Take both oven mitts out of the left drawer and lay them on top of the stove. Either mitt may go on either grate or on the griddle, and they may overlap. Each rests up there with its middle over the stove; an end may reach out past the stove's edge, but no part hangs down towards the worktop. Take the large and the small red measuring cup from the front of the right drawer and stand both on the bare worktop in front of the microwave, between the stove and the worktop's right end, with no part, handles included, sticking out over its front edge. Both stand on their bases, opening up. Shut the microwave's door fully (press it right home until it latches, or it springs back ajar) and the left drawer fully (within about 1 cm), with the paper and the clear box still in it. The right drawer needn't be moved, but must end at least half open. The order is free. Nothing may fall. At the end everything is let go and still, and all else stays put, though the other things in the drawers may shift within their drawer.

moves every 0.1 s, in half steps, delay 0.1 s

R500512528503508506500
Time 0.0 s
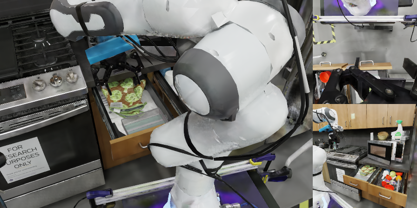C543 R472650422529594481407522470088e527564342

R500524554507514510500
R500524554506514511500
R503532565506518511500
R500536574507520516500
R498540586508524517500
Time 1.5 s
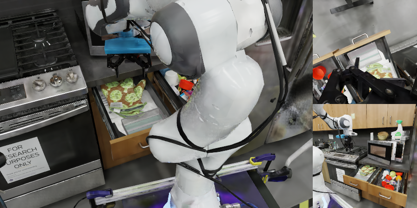C543 R473665457503599490400503501088e520559358

R494534576506522517500
R493536589508526520500
R494528574507520516500
R496534575506520514500
R494536579507522516500
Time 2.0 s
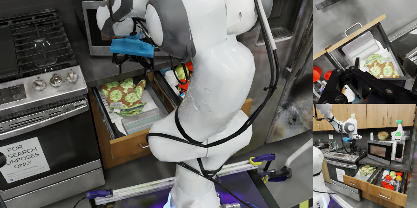C543 R473672469492600495401493513088e518559368

R493542589508524517500
R496534572506520514500
R496540575506520514500
R496544581507520516500
R497550588508522517500
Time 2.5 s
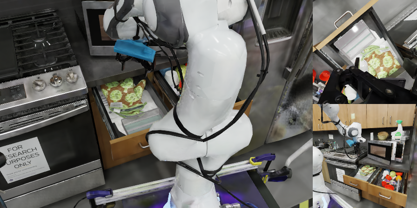C543 R473680483483599502405483526088e517559380

R498542572506516514500
R500546574506516514500
R498550578508516514500
R500556585510518516500
R501548569507514513500
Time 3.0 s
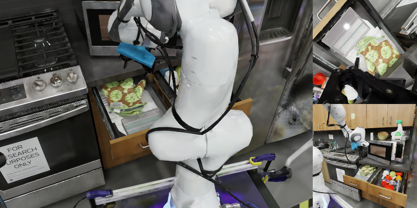C543 R473688495475596509411473537088e515562392

R501554569507514513500
R500558574510514513500
R498564581511516514500
R498552566508512511500
R498558566508514511500
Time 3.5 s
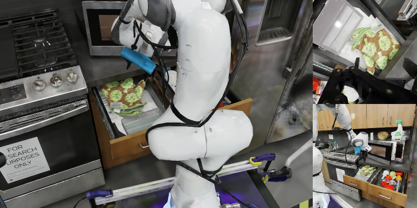C543 R473698506469594517418465545088e513567405

R497562571510514513500
R496570575511516514500
R497558562508512511500
R498562564508514511500
R498560564508514511500
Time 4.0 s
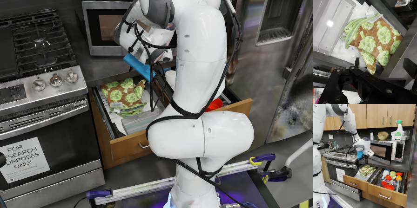C543 R473710515464590524425457551088e514575418

R497558562508514511500
R498554558507512510500
R498542549507508507500
R498534544507508507500
R498528538507506504500
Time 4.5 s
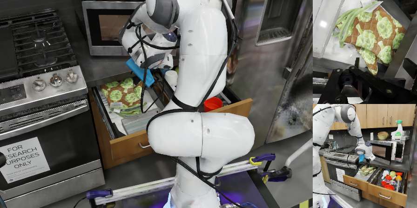C543 R473719522461587529432452555088e517583428

R499522533507506504500
R500520531506506503500
R500518528506506503500
R501516527506506503500
R501516524506504503500
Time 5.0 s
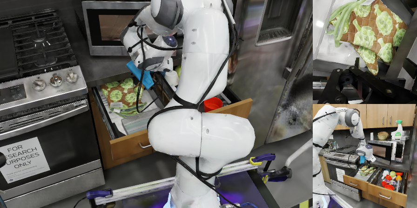C543 R473723526460586532435449556088e519588433

R503514523506504503500
R503510520
R503506517
R501502513
R501500510
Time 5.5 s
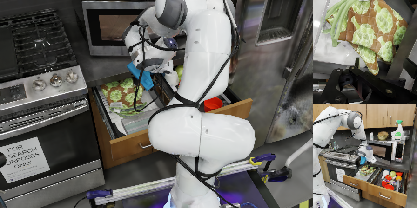C543 R473725528459585533436447556088e522591435

R503498508
R503500508
R503500506
hold
hold
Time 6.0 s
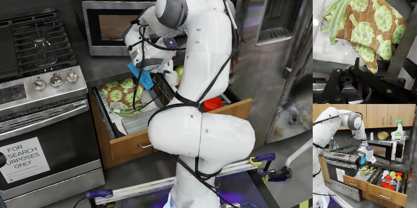C543 R473725529459584535437446556088e522592436

hold
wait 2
R501528507503496506500
R503556517508494511500
R506584525510494513500
R507602533508496514500
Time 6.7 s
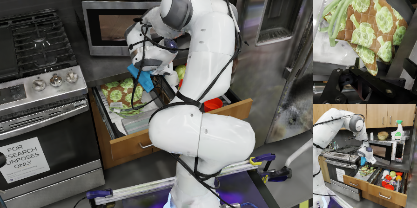C543 R473728529457583536436444553088e526596438

R506584531507498510500
R496580527504500507500
R486574523e520596531
R477566517
R473560513
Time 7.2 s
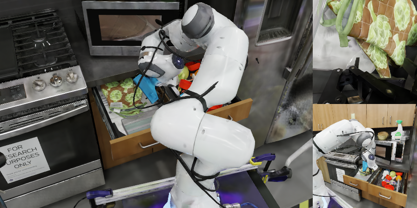C543 R474743532452579537439439551088e539615446

R472548508503496500500
R472538506504492501500
R467522499506480506500
R460508494508468509500
R451498484508458511500
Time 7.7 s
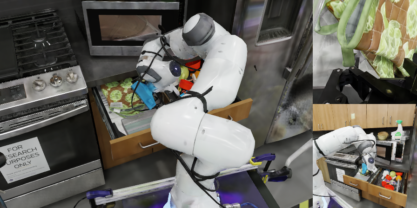C543 R469751533448577537438436546088e540624448

R446494469504450513500
R444494457501448513500
R500500500500500500500
R500500500500500500500
R506500500
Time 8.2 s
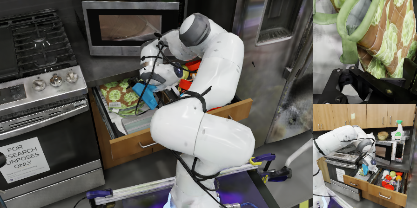C543 R464750534439572533436430532088e538623448

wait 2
R497502497
R497502497
R490502493497494500500
R482500487494490500500
R473500482496484501500
R469498477494478503500
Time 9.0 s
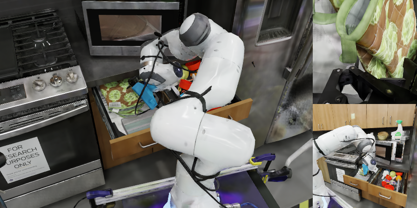C543 R464750534439572534436430532088e538623448

R468496470494474506500
R469496466494470506500
R477496469493476504500
R479496467494478503500
R479496467494480503500
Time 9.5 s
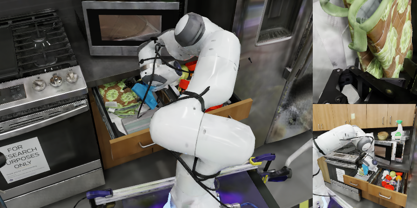C543 R459750533433570526434428523088e535622449

R477496466493480501500
R483498469493482501500
R485498470493482501500
R482498470493482501500
R482498470490482501500
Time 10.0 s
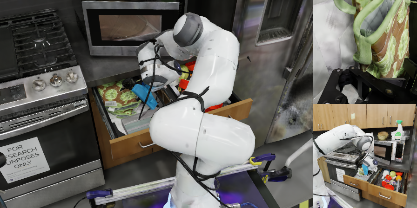C543 R456750530430568521434427516088e534622449

R485498473492484500500
R486498475492488500500
R487498476492492500500
R489498477490492501460
R490498476490492501460
